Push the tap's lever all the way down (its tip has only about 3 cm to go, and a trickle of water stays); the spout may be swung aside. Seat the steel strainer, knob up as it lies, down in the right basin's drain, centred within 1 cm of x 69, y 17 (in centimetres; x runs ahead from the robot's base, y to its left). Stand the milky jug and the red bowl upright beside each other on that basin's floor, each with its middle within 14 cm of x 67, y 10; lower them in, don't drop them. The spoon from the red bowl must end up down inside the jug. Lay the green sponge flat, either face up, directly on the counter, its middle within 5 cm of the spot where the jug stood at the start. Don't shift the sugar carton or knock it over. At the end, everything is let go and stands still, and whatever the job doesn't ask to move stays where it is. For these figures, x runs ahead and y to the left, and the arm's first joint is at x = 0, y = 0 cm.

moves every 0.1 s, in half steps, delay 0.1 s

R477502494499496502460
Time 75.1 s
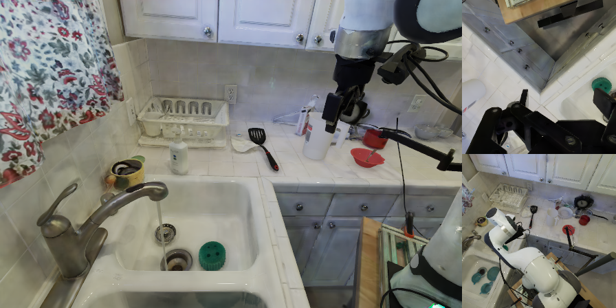C531 R569553380516597518432524430088e661490306

R454502486499490504460
R408506474497480509460
R370506460495472513460
R340506454495466515460
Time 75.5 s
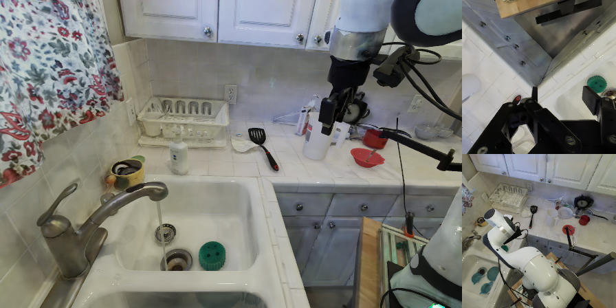C531 R563555378512597519436523427059e659489308

R326506451492464516460
R318506450492462516460
R316506452490460516466
R313506453490460516476
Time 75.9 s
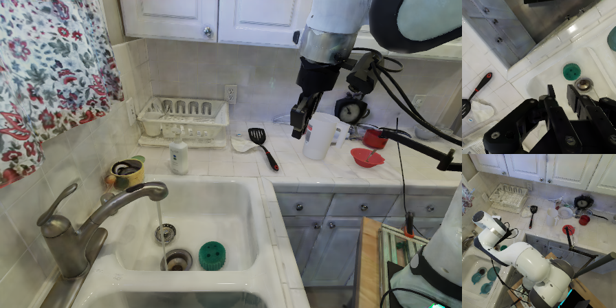C531 R540556370500598519448517416019e651485314

R313504453490460516486
R313504453492460516500
R312504450492460516500
R311506448492460516500
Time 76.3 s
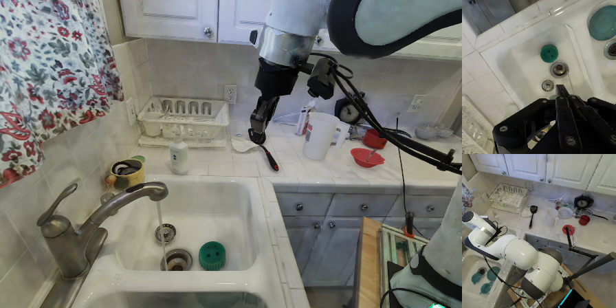C531 R514558363488598516464511407000e638482322

R311506448490460516500
R310506450490460516500
R307506451490460516500
R305506450492460516500
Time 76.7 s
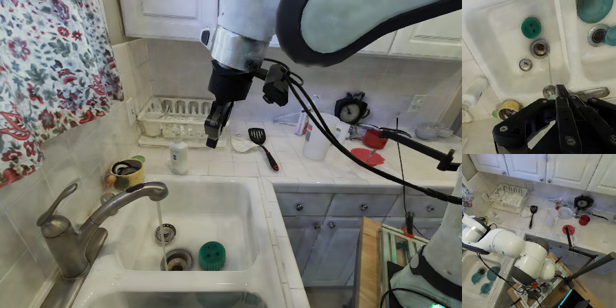C531 R489559355477597510482506402000e622482329

R306506448492460516500
R304506448491460518500
R304506449491460518500
R303510451493460519500
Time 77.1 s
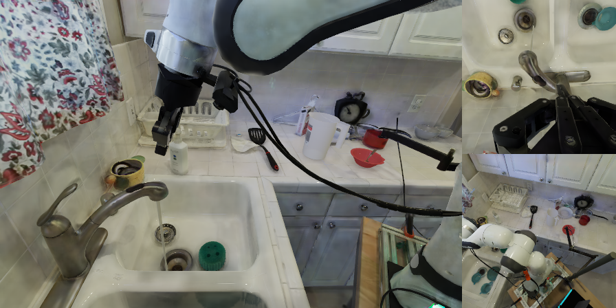C531 R464561347468595502501502400000e604487336

R301514451493458519500
R313526453495466515500
R322538456495474513500
R349544465499484508500
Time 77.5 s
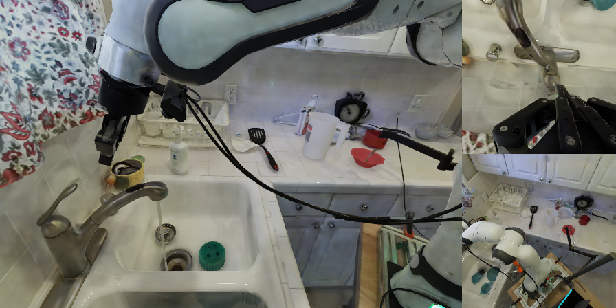C531 R440564339461592492518500402000e585498341

R371548469501490504500
R403538480
R427528489
R453512500
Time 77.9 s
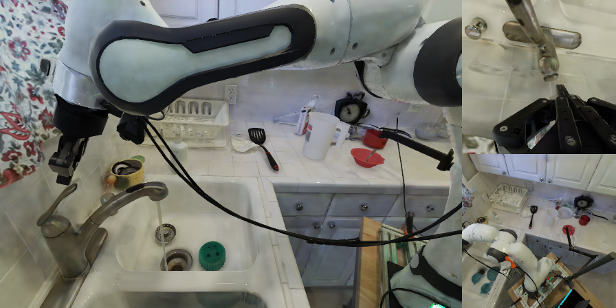C531 R423572333459591489524499403000e571511341

R472500507
R484494509
R492492510
R493492508
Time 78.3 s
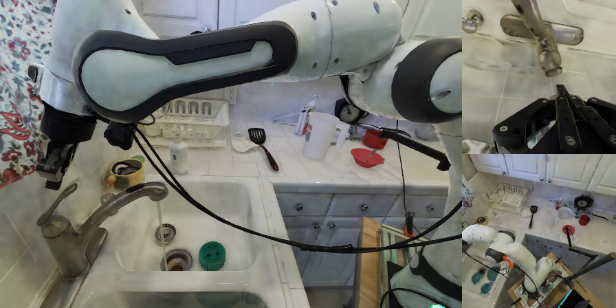C531 R419574332459591489524499403000e566517341

R496494505
R497498503
hold
hold
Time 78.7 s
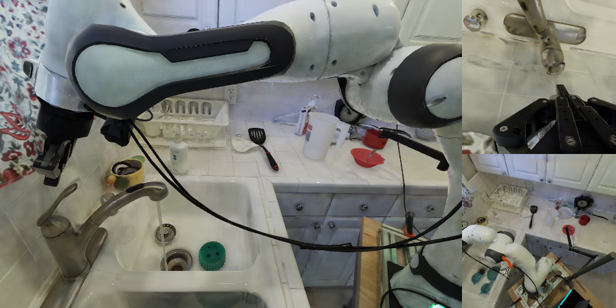C531 R419573333459591490524500403000e565518340

hold
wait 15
R511508504
R520514509
R528522512
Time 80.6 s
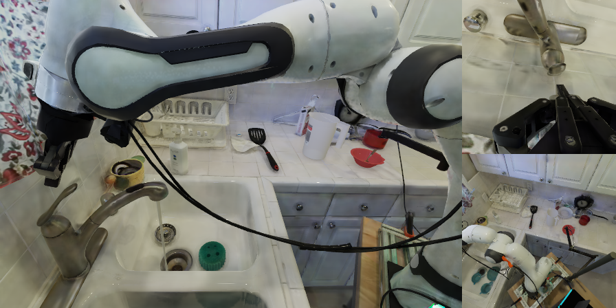C531 R419574333460591490524500403000e565518340

R531526515
R534528512
R533528509
R536530506
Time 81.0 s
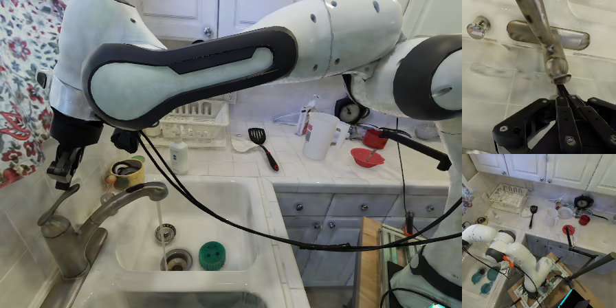C531 R421577336459591491523501403000e568515341

R537534504
R535534504
R534534501
R534532501
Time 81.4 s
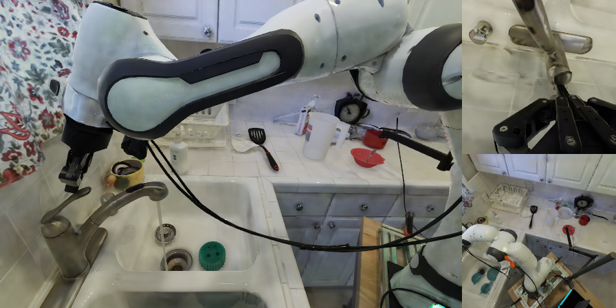C531 R423580337458590492523502403000e570512342

R534532501496498494500
R532532501496498492500
R530534500496498492500
R530534500496498492500
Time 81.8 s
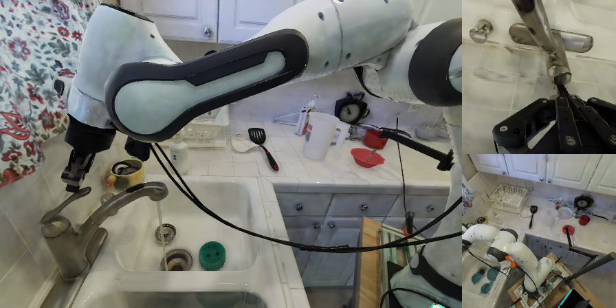C531 R424580337456589492523503403000e571511342

R527534501496498492500
R527534501496498492500
R527534501496498492500
R527534501496498492500
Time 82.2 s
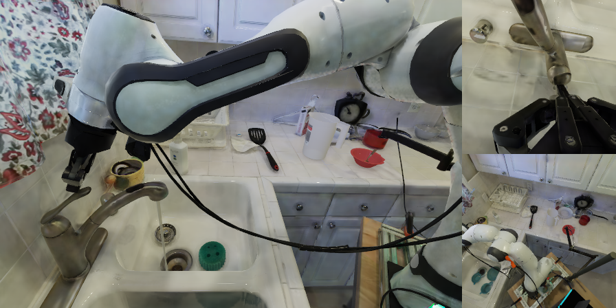C531 R424580337456589492523503403000e572510342

R518518498496498492540
R510502497494498492540
R525492496495500490540
R541484498496502488540
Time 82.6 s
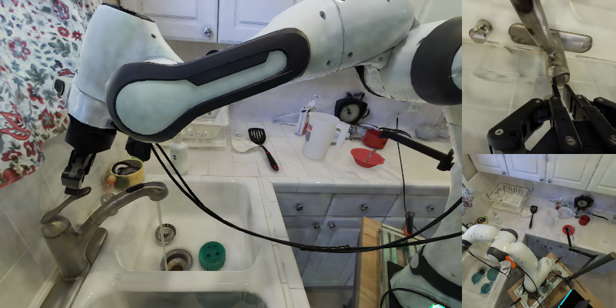C531 R425580337456590492523502403018e572510342

R586500497496508488540
R630522497496512486540
R668546498497514484540
R686560502498516487537
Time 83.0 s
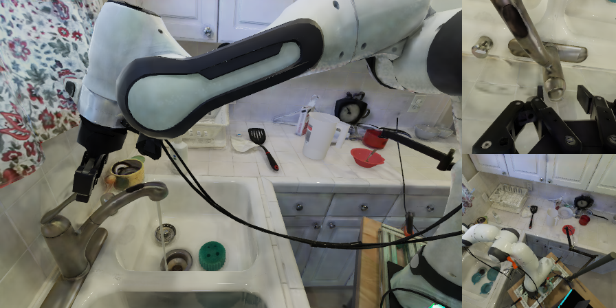C531 R434581337462592493519501402056e577505342

R690574510500516489528
R686586515500518489518
R672602525500518489509
R654612531499518491500
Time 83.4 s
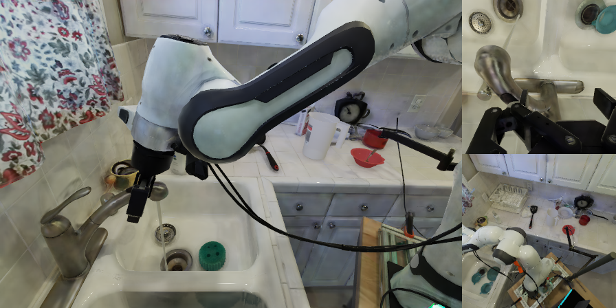C531 R457593339469595496512500401089e589495340

R630624542499518491500
R609632547499518491500
R577638557501518492500
R549642566501518492500
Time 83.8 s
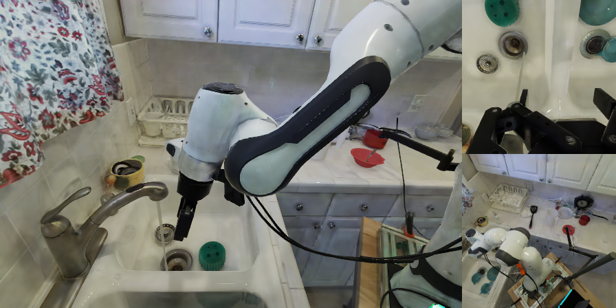C531 R478613345476597499503499400089e594492341

R511646578502514494500
R480650586499510497500
R448648594
R422644602
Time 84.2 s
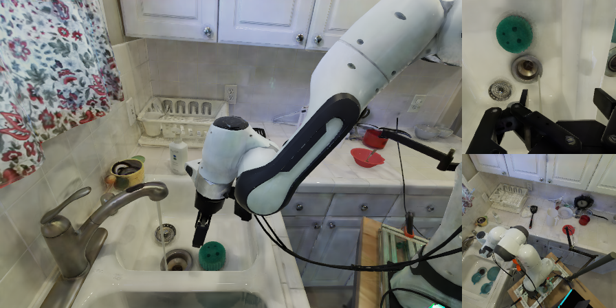C531 R485633357481598501495500400089e587498346

R398636608
R383630614
R372626616501494504500
R366624616501494504500
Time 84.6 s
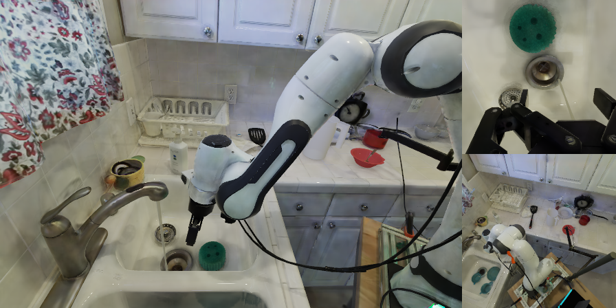C531 R477651372481598501492500400089e574513355

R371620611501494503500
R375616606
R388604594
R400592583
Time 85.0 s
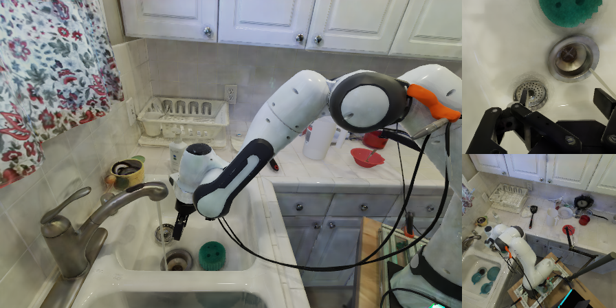C531 R463666387480598502492500400089e565533363

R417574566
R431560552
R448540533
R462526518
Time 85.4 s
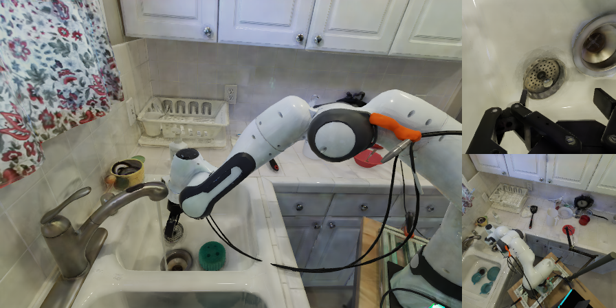C531 R454676397480598502492501400089e561549365

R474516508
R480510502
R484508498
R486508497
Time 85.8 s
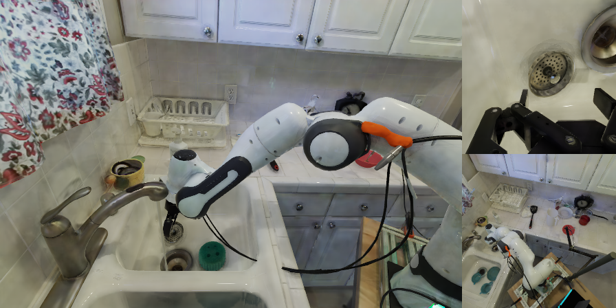C531 R451678399480598503492501400089e560554366

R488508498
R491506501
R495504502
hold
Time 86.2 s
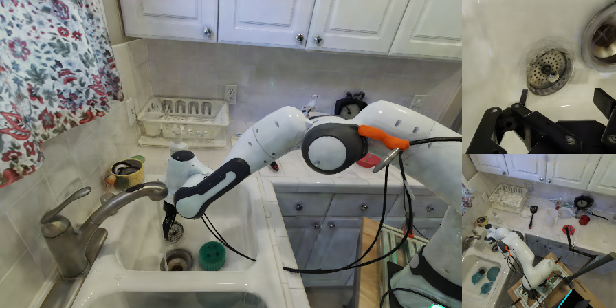C531 R450679398480598502495501400089e560557366

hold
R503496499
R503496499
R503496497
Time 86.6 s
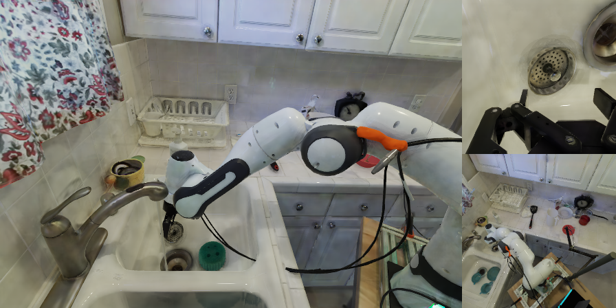C531 R449679399479598501495500400089e560558366

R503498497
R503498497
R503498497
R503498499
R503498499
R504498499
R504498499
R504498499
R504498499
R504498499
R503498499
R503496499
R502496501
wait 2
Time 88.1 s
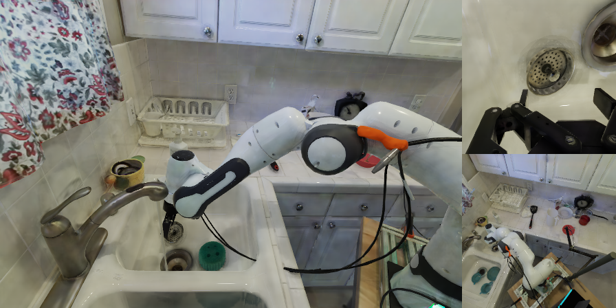C531 R450679398479598501495500400089e560557366

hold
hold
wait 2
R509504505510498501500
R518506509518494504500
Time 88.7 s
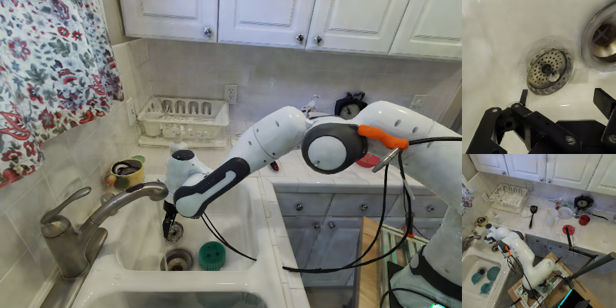C531 R450679398480598501495500400089e560556366

R534510516533488508500
R546514520545484510500
R548514515545486510500
R543512505539488510500
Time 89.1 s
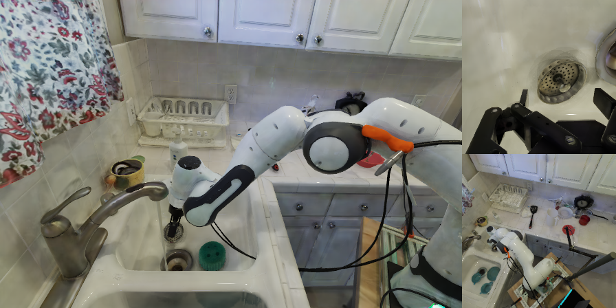C531 R455681402477596514500514401089e559553363

R527516495525492507500
R512524491515494505500
R500524489509496505500
R491524490504498506500
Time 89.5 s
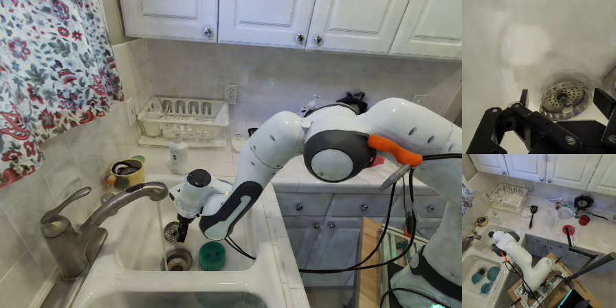C531 R460684404475594525504526404089e557551357

R484524490504498506500
R479526488504498508500
R471524487504498508500
R464522487504498508500
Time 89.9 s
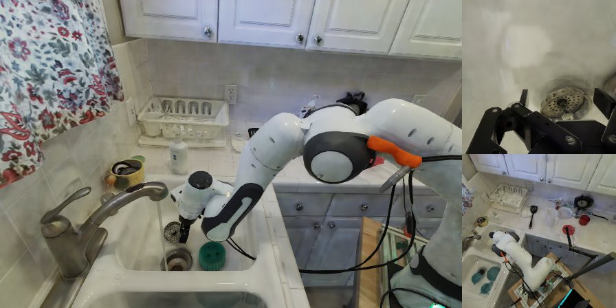C531 R462686404475594525504527404089e557551357

R455518488504498508500
R451516489504498508500
R449518488504498506500
R450520486502498505500
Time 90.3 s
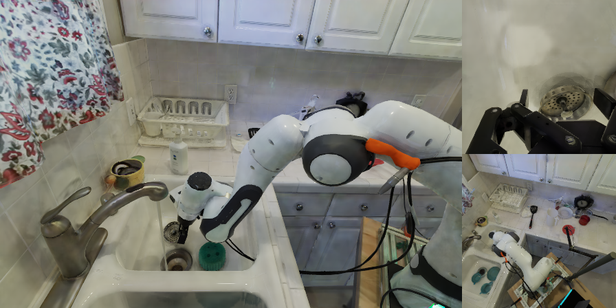C531 R460686404474593525504527404089e557552357

R450520485
R450520485
R456520487
R464520487
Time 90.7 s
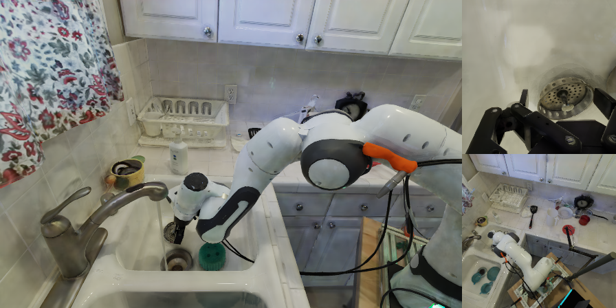C531 R456686403474593526504528404089e556555356

R471520487
R475520487
R475518487
R475518487
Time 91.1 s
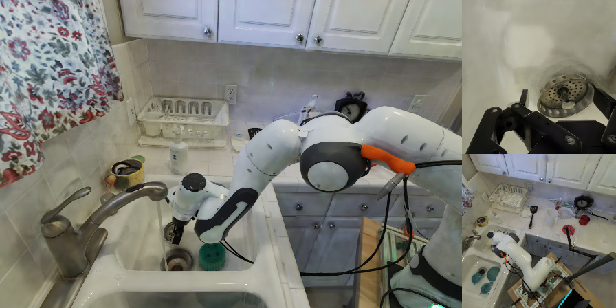C531 R455687403474593526504528404089e556556356

R476514489
R479506495
R483498500
R488492504
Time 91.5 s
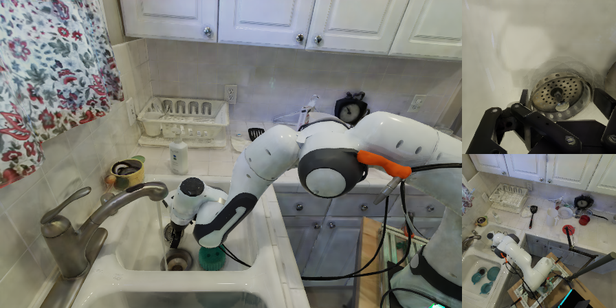C531 R454690401473593525504527404089e556560356

R494492504
R499494502
R504496501
R506500500
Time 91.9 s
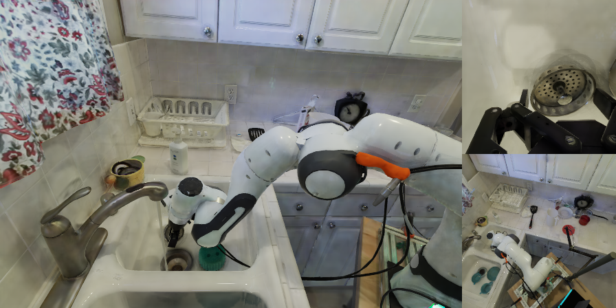C531 R452689402472592526504528404089e556561356

R506500500
R506500500
R506500500
R506500500
R504500499
R504498499
R504498499
R502496501
R502496501
R502496501
R500496500
R500496500500500500474
R500496500500500500474
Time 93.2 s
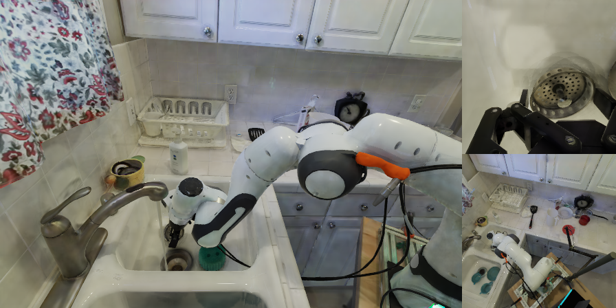C531 R452689402472593526504528404087e556560356

R500496500500500500478
R501496498500500500481
R500498500500500500481
R500498500500500500481
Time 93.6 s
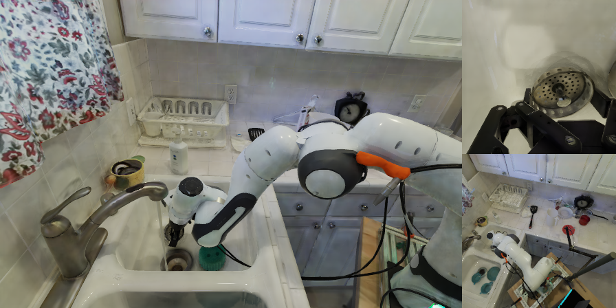C531 R452689402472593526504528404081e556560356

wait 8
R501482496
R501462492
R514456450488482498490
R525458407474466495490
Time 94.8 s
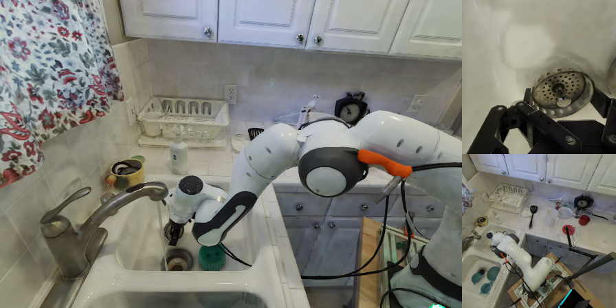C531 R452687402472593526504528404081e556558357

R537470371464452494490
R547478362460446492490
R548490383465450492490
R542500405469456493490
